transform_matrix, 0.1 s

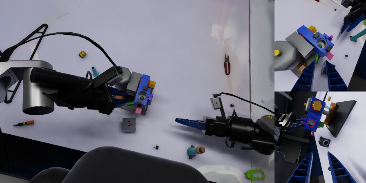R 309 -134 99, 0 99 -17, 35 -16 -92, 35. L 327 75 166, 28 -65 -71, -78 -58 22, 25. Camera 127 -17 776, 36 8 -93, 22 -98 0
right matrix: 0.936 0.353 0.005 0.309 0.056 -0.161 0.985 -0.134 0.348 -0.922 -0.170 0.099; gripper: 0.035
left matrix: 0.551 -0.785 0.284 0.327 -0.495 -0.581 -0.646 0.075 0.672 0.216 -0.708 0.166; gripper: 0.025

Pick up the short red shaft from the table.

right matrix: 0.908 0.414 0.069 0.306 0.020 -0.207 0.978 -0.164 0.419 -0.887 -0.196 0.097; gripper: 0.036
left matrix: 0.611 -0.745 0.268 0.329 -0.494 -0.623 -0.607 0.068 0.619 0.239 -0.748 0.178; gripper: 0.026
